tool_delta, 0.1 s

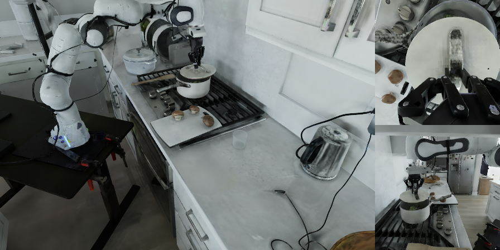R 55 523 1232, 7 100 -3, 54 -1 84, 24. Camera 744, 0 61 80, 100 0 0

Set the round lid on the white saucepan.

R510511496500498492476
